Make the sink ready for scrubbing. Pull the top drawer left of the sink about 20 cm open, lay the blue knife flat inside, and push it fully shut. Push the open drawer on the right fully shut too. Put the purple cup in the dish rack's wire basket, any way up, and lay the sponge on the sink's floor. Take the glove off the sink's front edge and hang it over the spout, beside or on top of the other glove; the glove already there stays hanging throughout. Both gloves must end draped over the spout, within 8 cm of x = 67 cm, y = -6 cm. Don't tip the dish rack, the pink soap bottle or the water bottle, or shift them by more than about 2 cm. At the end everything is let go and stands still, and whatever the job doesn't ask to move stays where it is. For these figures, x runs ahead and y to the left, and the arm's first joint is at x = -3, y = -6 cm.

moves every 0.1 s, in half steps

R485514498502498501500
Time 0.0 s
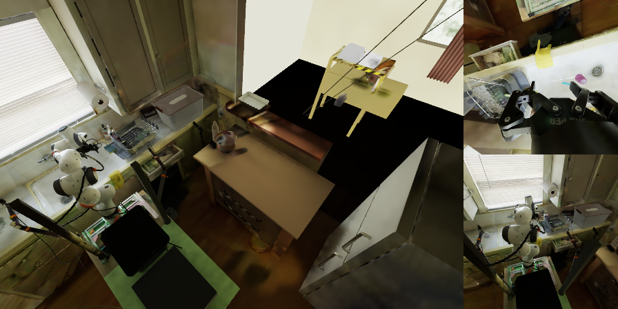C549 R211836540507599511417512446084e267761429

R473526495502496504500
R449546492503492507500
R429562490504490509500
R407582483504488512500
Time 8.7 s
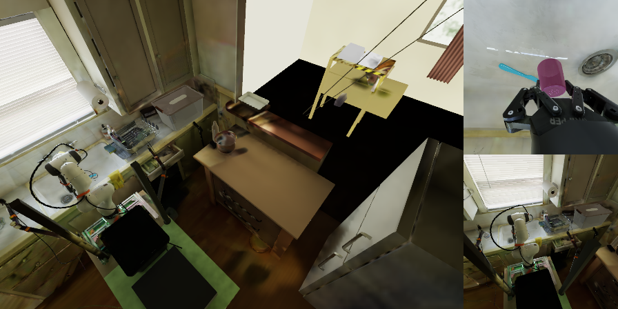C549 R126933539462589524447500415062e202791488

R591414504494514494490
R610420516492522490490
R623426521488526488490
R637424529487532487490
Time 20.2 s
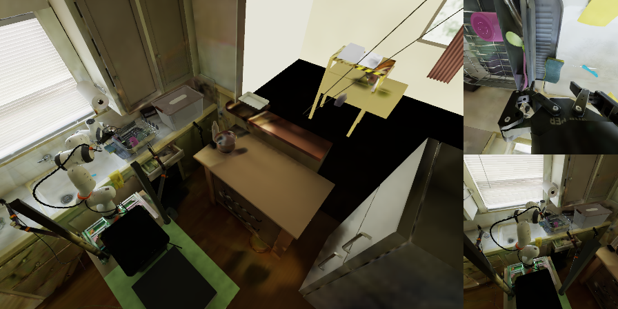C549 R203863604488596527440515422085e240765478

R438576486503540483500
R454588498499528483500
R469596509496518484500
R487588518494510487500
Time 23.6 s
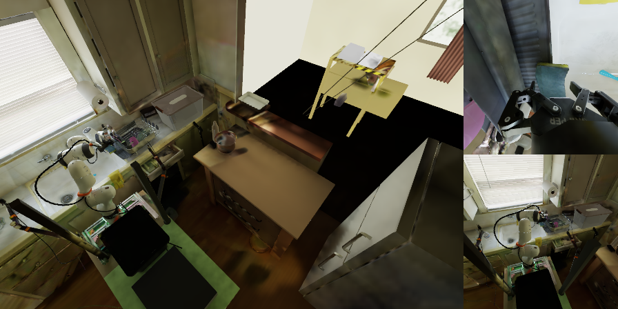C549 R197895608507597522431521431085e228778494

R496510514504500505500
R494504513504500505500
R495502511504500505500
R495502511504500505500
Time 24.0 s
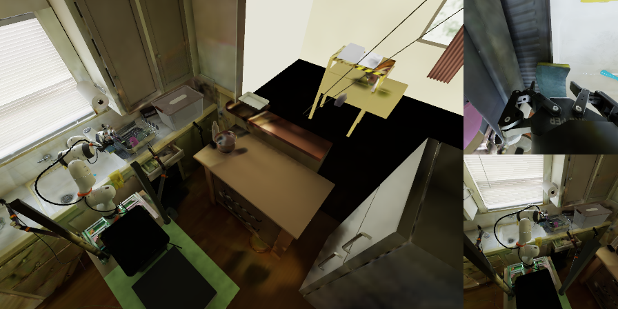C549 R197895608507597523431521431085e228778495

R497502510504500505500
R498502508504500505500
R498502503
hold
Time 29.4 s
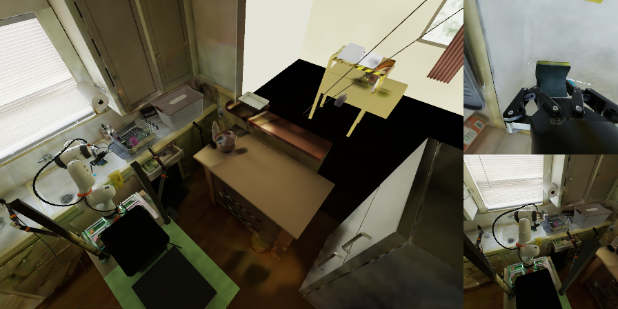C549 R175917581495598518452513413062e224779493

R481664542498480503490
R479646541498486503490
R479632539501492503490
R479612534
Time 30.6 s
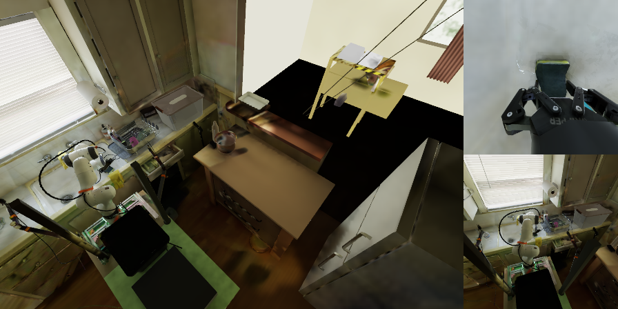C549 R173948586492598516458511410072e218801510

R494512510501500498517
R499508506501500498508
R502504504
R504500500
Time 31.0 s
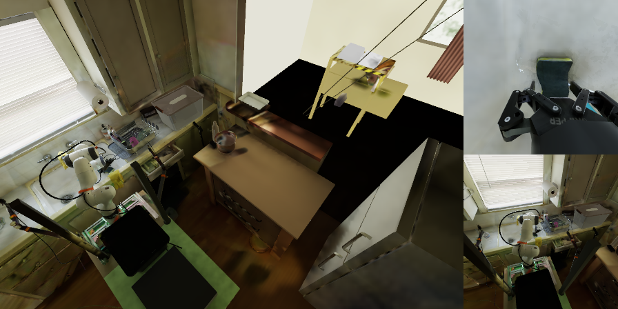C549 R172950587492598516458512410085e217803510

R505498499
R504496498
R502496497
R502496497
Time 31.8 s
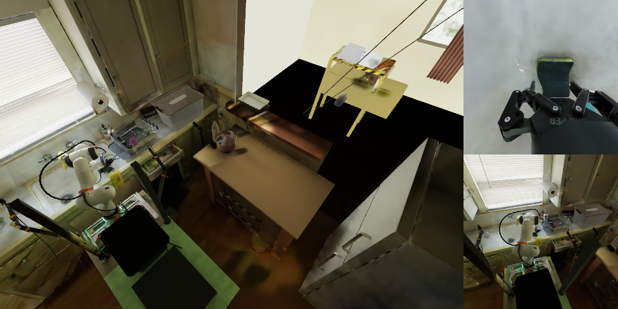C549 R172950587493598517458512410085e217803510

R502496497
R502496497
R502496497
R502496497
R502496497
R502498497
R503500495
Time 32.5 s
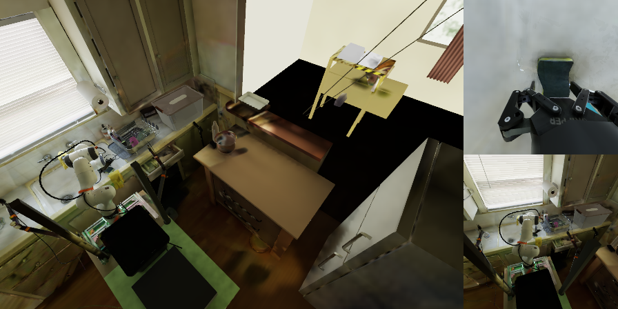C549 R172949587493598517458512410085e217803510

R503500495
hold
hold
hold
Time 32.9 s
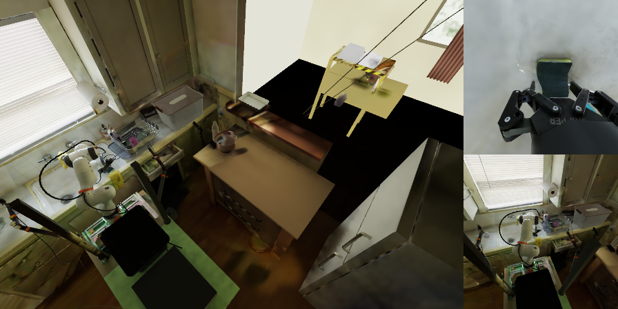C549 R173949586493598517458512410085e217802510

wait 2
R500480500
R503462499
R508430495502500501500
R515406491503500502500
R532388482
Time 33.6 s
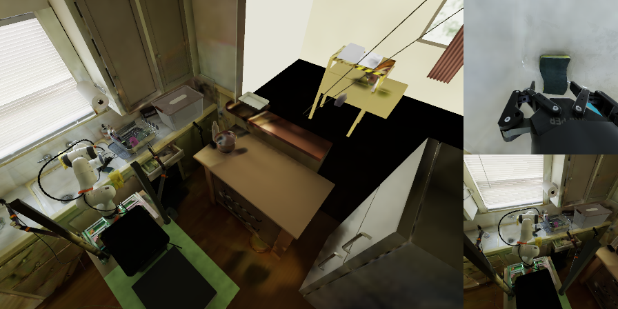C549 R173941587492598519458514410085e219796507

R548380475503502499500
R564384469503502499492
R573390465501502498492
R578398461500500500490
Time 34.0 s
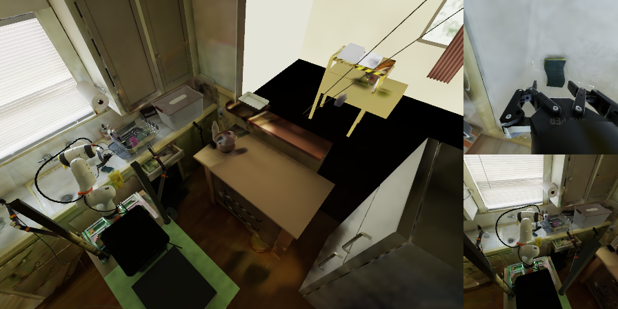C549 R179926586491597522456516412076e224785500

R580400462500498500500
R577400462500496500493
R575398461502496501500
R578396461502496501492
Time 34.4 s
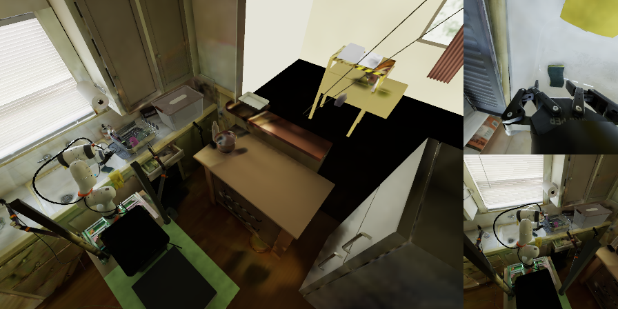C549 R192910582492597525454518413068e234773489

R584396458502498501500
R595400455502498501491
R604404453503498502494
R610418450501498503490
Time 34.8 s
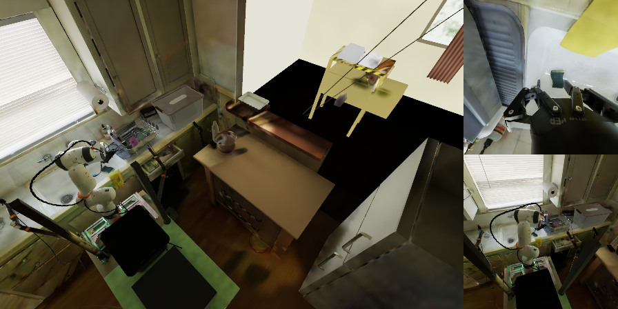C549 R206897578492596527453520414058e242764476

R616430449499500502495
R624446447495502501491
R633458447493504500495
R638474451490506501490
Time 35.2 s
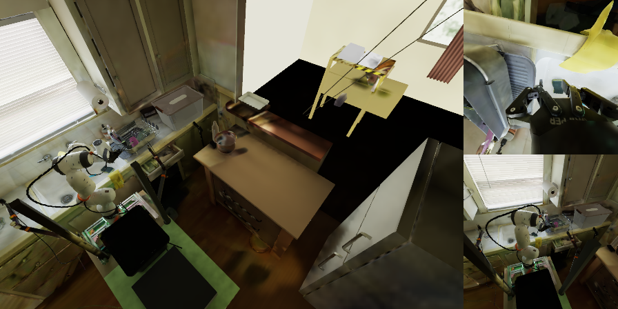C549 R226890570493597525450518416048e247760464

R639486453492506502495
R638496455491506504491
R635504458491506504495
R637506459491506504490
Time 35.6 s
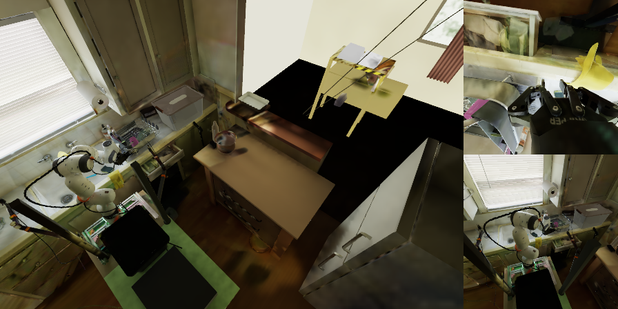C549 R248891563494598520445514418038e252758457

R638506462493506503494
R634508465493506503491
R630512467493504503495
R626524469493504503491
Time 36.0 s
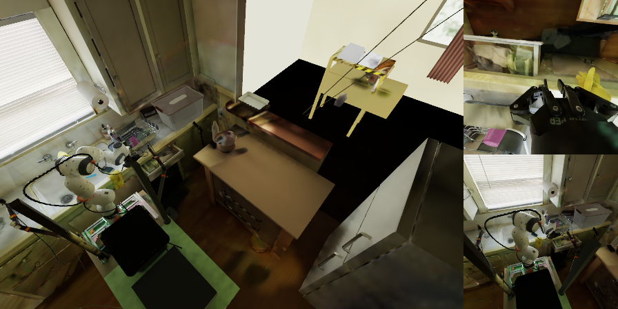C549 R269894556495599516440510421028e255758456

R625538471492506505494
R625566475491506504490
R627590479491508504494
R622612488490508501491
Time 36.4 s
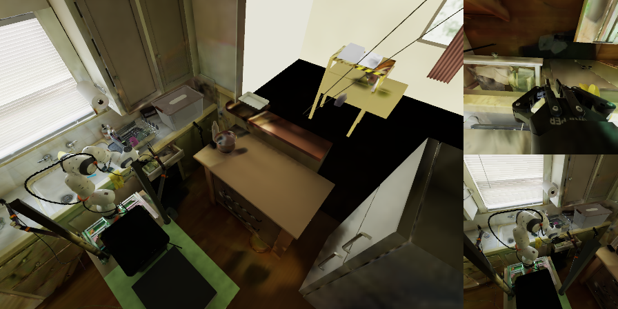C549 R286902547493599512435505424016e258760462

R623624502492506498495
R608632519491506495492
R593638531491504495495
R571632545493504496490
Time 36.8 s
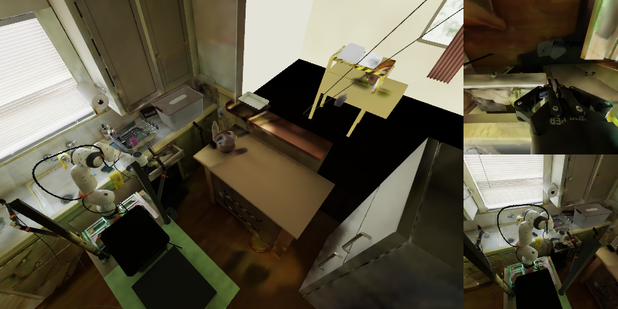C549 R299919544493600507431501428006e260766479

R552626553496502495493
R538610556498502496495
R530596554
R526574549501500498500
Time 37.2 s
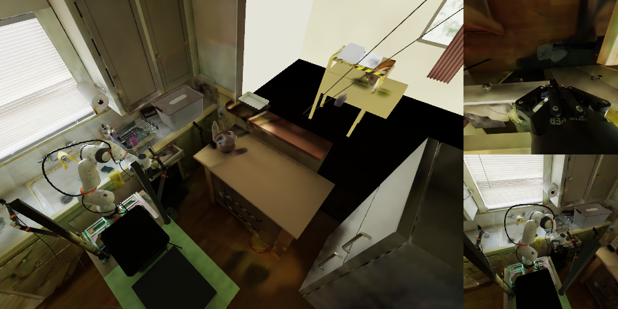C549 R302933546495600503429499430000e263775494

R522558544
R520538540
R518524536
R515516533
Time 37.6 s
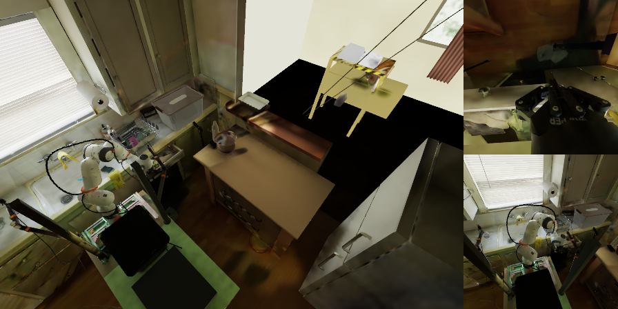C549 R304937548495600502428498430000e265779499

R512512531505498499500
R511512528505498499500
R511512523
R509512515
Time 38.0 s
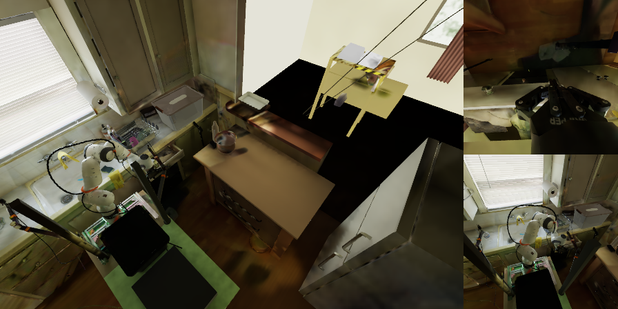C549 R304938551495600504429500430000e265780500

R505508508
R502504504
hold
R498496499
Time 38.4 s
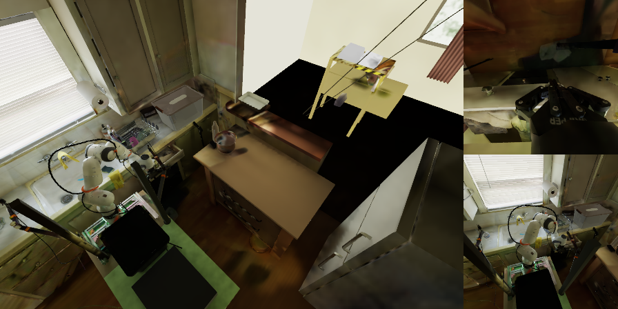C549 R305939552496600505429500429000e266781501

R497496498
R497496498
R497496498
R498496496
R498496496
R498496496
R498496496
R498496496
R498496496
R498496496
R498496496
R498496496
R499496497
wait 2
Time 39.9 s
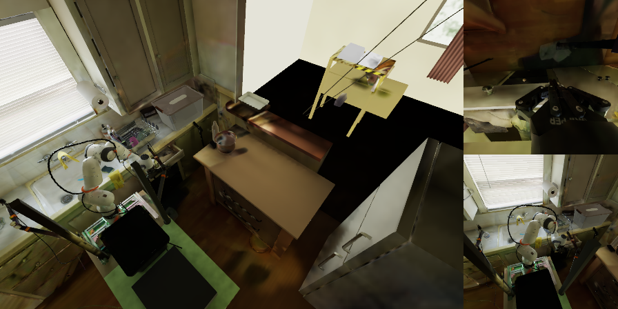C549 R305939552495600505429500429000e266781501

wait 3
R486502512503498507500
R474504524509498512500
R457504539514496520500
R451502550518494525500
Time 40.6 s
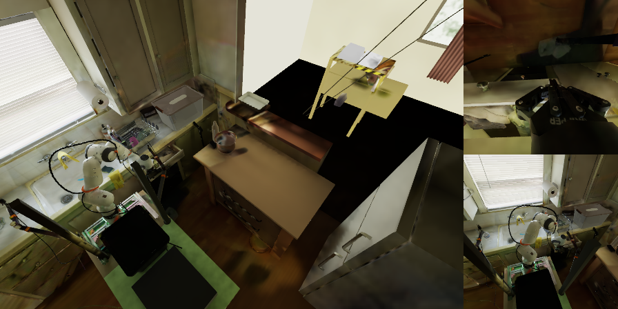C549 R300939554491599508430499429000e268780500

R446500561523494528500
R441500570525494532500
R432500578525492536500
R418500588525492539500
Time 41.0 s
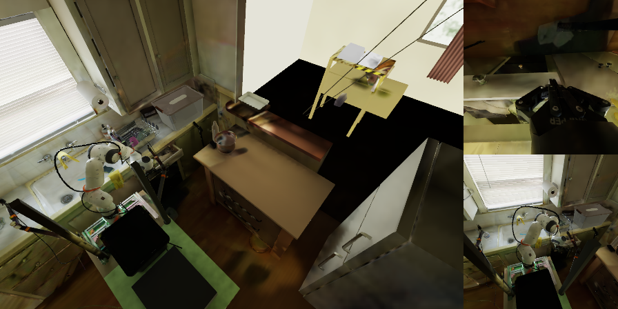C549 R295939558481597517431499428000e273780498

R411502596527490540500
R409506599527492540500
R414506595527492540500
R419508591526492537500
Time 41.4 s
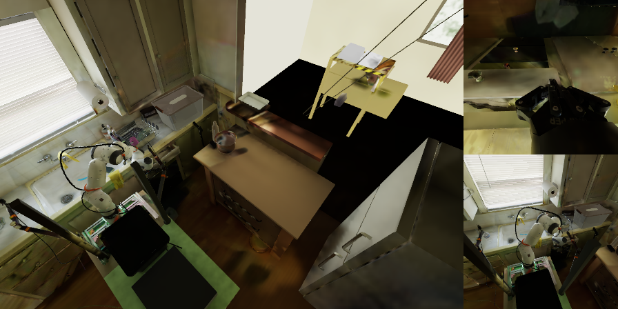C549 R283938568464589528434496425000e278783498

R431508582524494533500
R439508573522494530500
R447506568518494528500
R449506565518494525500
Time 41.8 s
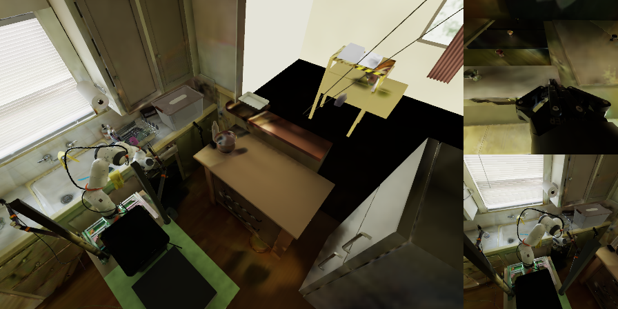C549 R277938574455583533436496423000e282786499

R454504561516496524500
R458504557515496521500
R468504548513498517500
R477504542509498515500
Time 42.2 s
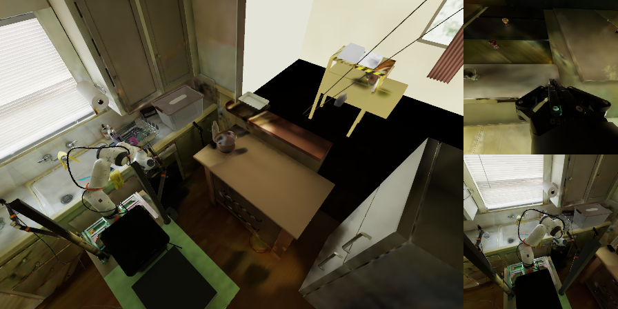C549 R272938577449578536437495422000e284788500

R484504535507500511500
R487504532507500511500
R487504529505500510500
R487504529506500509500
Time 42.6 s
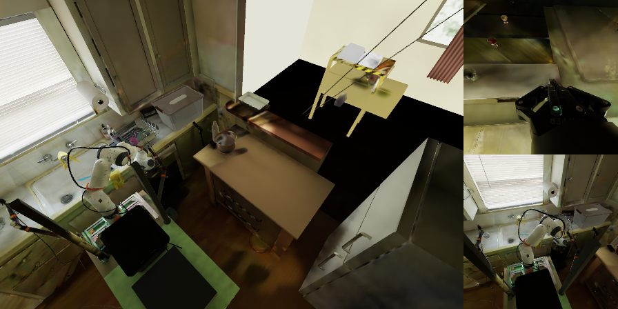C549 R271938579448577537438495422000e284789501

R488504528506500509500
R491504523504500505500
R494502513
R492500509
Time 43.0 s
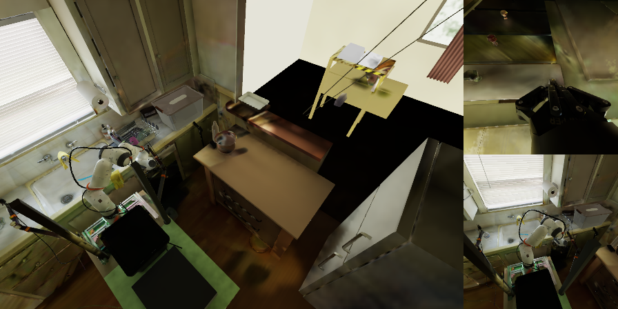C549 R272939581446575539437495422000e286791502

R489498507
R490496505
R488496504
R497488489498498499500
R508482472498496496500
R521468450495496492500
R533456426493494489500
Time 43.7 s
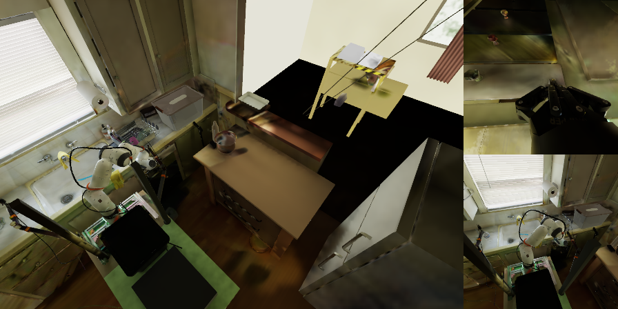C549 R272939581446575539437495422000e286790501

R536434402489494484500
R531416383486492480500
R512396383483494478514
R492380387480496479505
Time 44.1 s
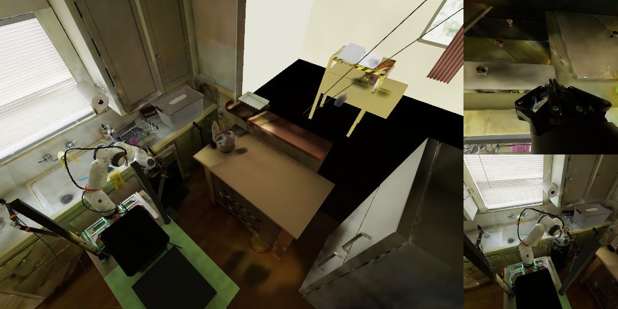C549 R276932574449578536440498420003e283783496

R474370397480496479506
R465368404480498479500
R460370408481498477506
R459376410483500478500
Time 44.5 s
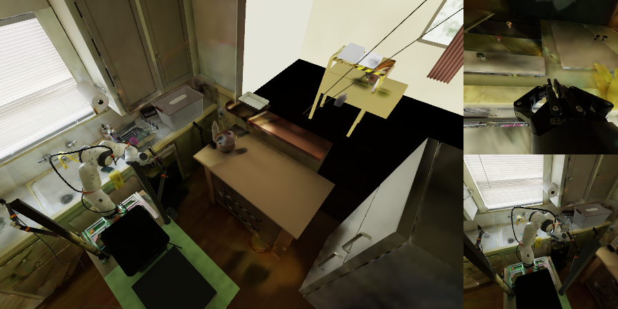C549 R271915567454584530442498418009e270769484

R454380411483500478506
R449384410484500476500
R431390413483498473508
R414394417483494471500
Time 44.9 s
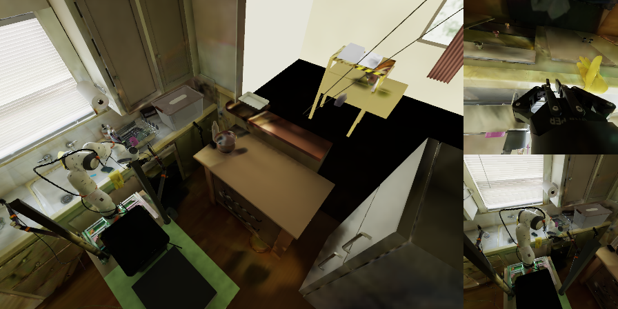C549 R260897561461589522446498416018e255760466

R389410425485486467508
R373424432486478466505
R360450441487474464508
R357470450489474465505
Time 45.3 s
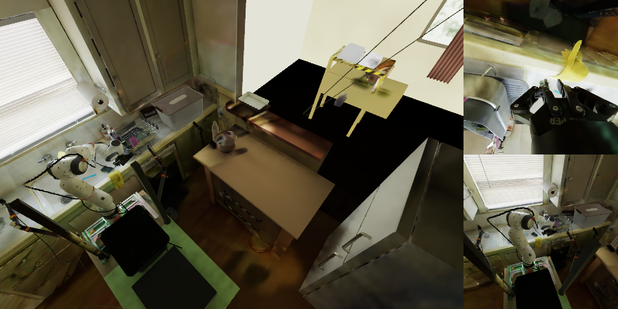C549 R237886556471595511459498409027e243758452

R356486459489474465508
R357492469489474468505
R356492483489472468508
R354490493491472469500
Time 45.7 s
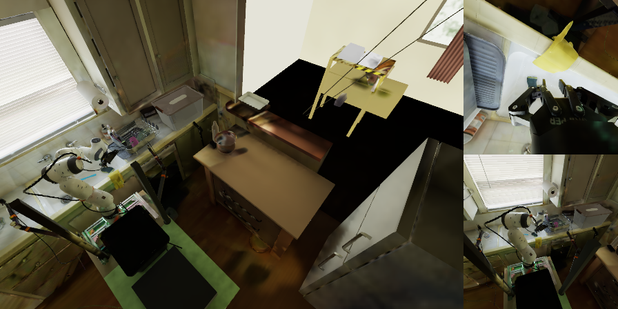C549 R212885551485599502476498403037e239759451

R352494501492474471508
R351496505491474473500
R361500509490476475512
R369502511490478478508
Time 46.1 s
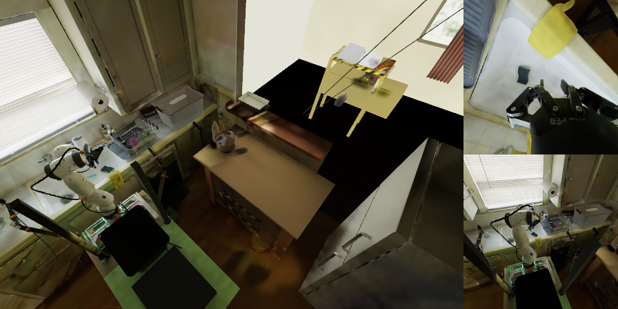C549 R188883549498600497493497400048e239760460

R384504514491482480506
R396506516492486483500
R416506515493488484500
R428506515495492485500
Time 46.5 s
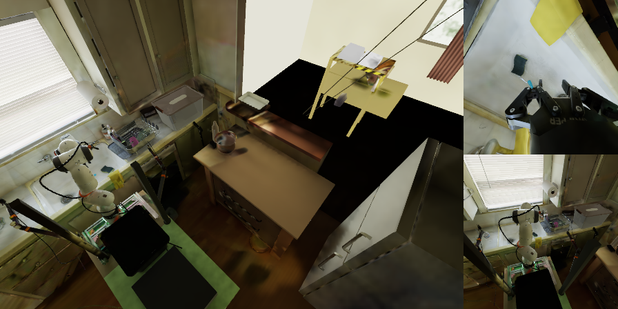C549 R171883550505600492504492400051e240764475

R448506513498494487500
R465506511500498488500
R484506511502500489500
R501504510503502490500
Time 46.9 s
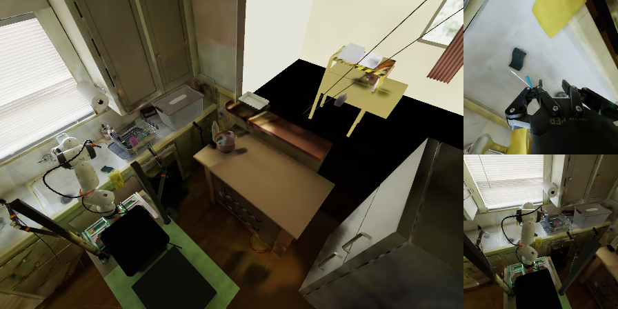C549 R164883550507599489508489401051e240768483

R508504510505504491500
R514502508508504491500
R515502507508504491500
R515502507508504491500
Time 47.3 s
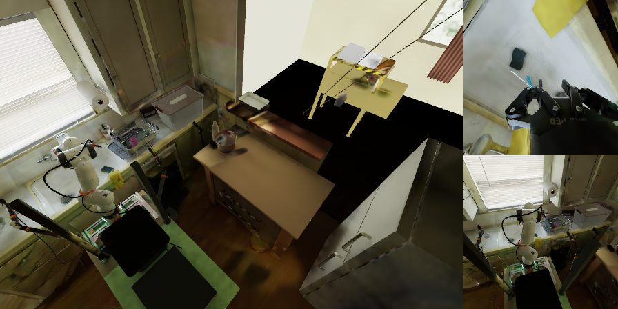C549 R164884551508599490508489401051e240768485

R514502504507504493500
R511500502504502493500
R509498501
R507496500
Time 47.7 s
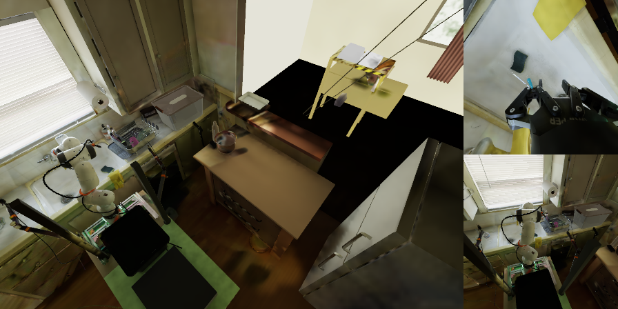C549 R165884551511599491506490401051e239768485

R504494500
R502494501
R501496498
R501500498
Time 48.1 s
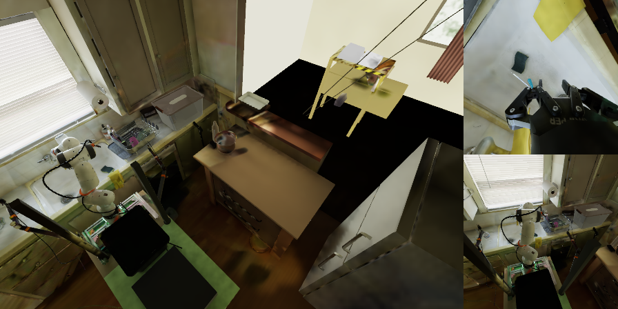C549 R165883552512599492506491401051e239768484

hold
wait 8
Re522508518
Re543516538
Re562526556
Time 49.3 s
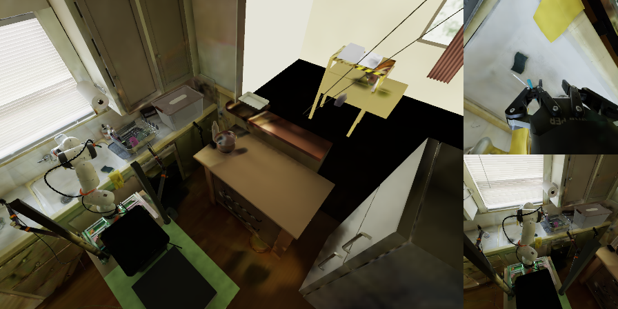C549 R166883551513599492507491401051e242769486

R495502504e572538570
R492502505500504504500e577546577
R490500505499504506500e577554577
R488496504499502506500e574560575
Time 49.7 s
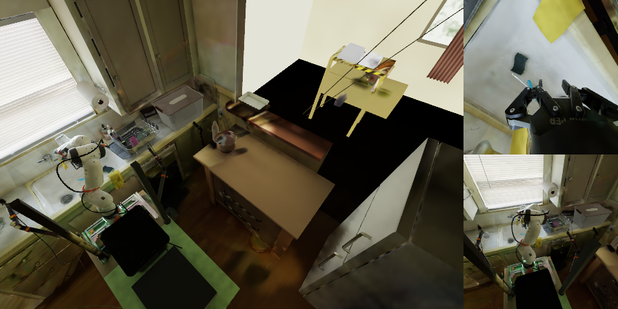C549 R167885551513599492506492401051e251774495

R490492505e567564571
R491492504e562566568
R495494501e555568564
R496498500e549570558
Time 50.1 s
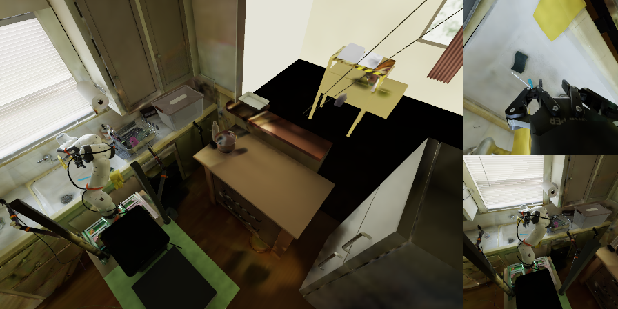C549 R166884552511599491506491401051e260782503

Re544574555
Re540576553
Re538580549
Re533584546
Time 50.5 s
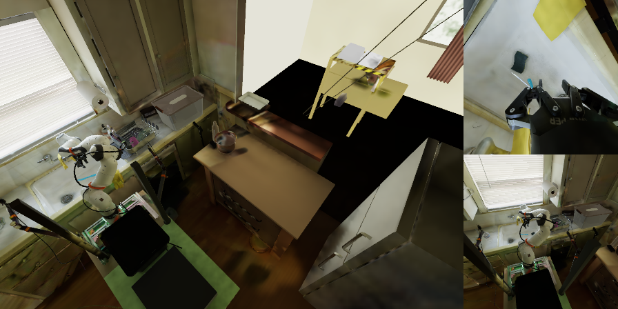C549 R165884552511599492506491401051e266793511

Re530586544
Re523590542
Re520594540
Re512574531
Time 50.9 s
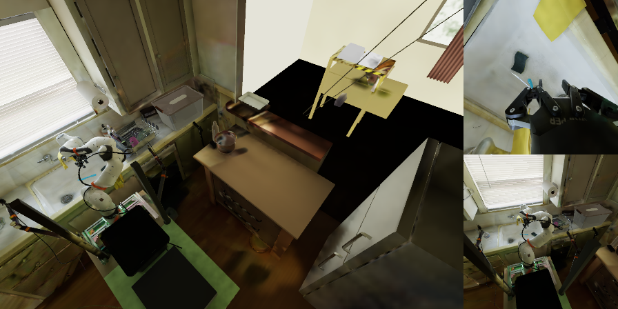C549 R166884552511599492506491401051e271807518

hold
hold
R502496501
R502492504503500495500
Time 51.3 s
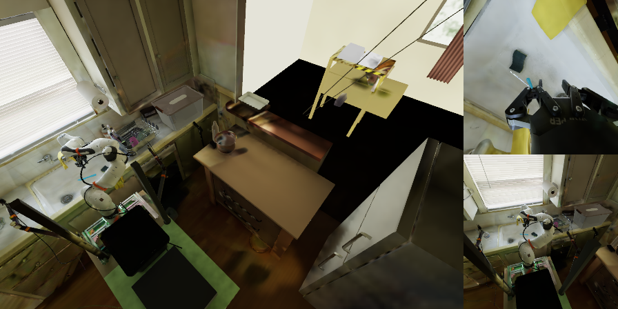C549 R165885551509599490506489401051e272813520

R502492504503500495500
R502494504503500495500
R504498505
R506500506
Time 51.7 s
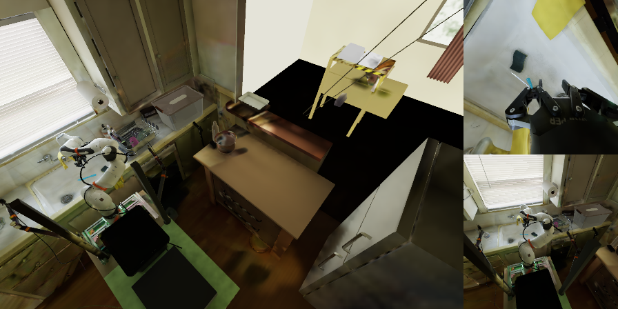C549 R165884551510599490506490401051e271813520

R507500504
R507500504
R505502503
R503504502
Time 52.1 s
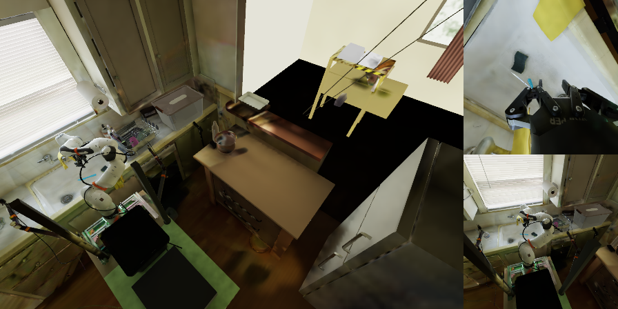C549 R165884552512599492505491401051e271812520

R503504499
hold
R498502496
R498500496
R498500496
R496500495
R496500495
R498500496
R497500498
